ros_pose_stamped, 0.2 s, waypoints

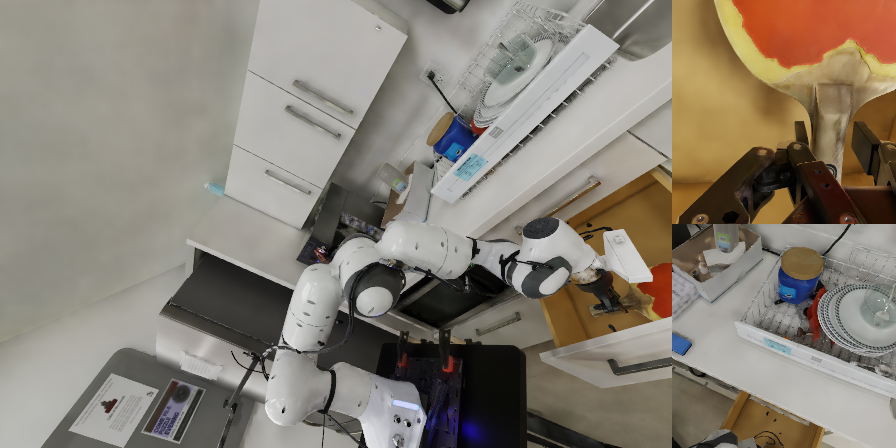R 388 -341 -285, -8 19 -98, -98 -21 3, 39. Camera -13 -764 542, 50 85 -15, 31 -34 -89
pose: {position: {x: 0.3881, y: -0.3406, z: -0.2851}, orientation: {x: -0.773, y: 0.626, z: 0.090, w: 0.051}}
gripper: {position: 0.0385}

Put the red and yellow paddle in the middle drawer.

pose: {position: {x: 0.4026, y: -0.3482, z: -0.3328}, orientation: {x: -0.768, y: 0.634, z: 0.070, w: 0.061}}
gripper: {position: 0.0000}
